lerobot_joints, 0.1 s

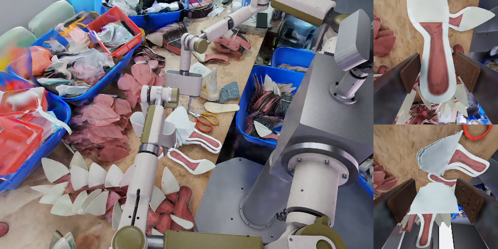R joints -4 66 -89 -80 -70 -43, 485 -87 195, -7 38 -92, -97 -26 -3, 58. L joints -5 69 -93 -96 91 18, 465 154 248, -2 -1 -100, -100 -1 2, 52. Camera 175 547 1073, 24 -53 -81, -91 -41 0
{"right_j1.pos": -3.9, "right_j2.pos": 65.7, "right_j3.pos": -88.8, "right_j4.pos": -79.6, "right_j5.pos": -70.3, "right_j6.pos": -43.5, "right_grip.pos": 69, "left_j1.pos": -5.1, "left_j2.pos": 68.6, "left_j3.pos": -93.3, "left_j4.pos": -96.2, "left_j5.pos": 91.3, "left_j6.pos": 17.5, "left_grip.pos": 62}

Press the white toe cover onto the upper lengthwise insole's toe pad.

{"right_j1.pos": -3.3, "right_j2.pos": 64.2, "right_j3.pos": -89.8, "right_j4.pos": -79.0, "right_j5.pos": -71.4, "right_j6.pos": -44.1, "right_grip.pos": 38, "left_j1.pos": -5.1, "left_j2.pos": 68.6, "left_j3.pos": -93.3, "left_j4.pos": -96.2, "left_j5.pos": 91.3, "left_j6.pos": 17.5, "left_grip.pos": 30}
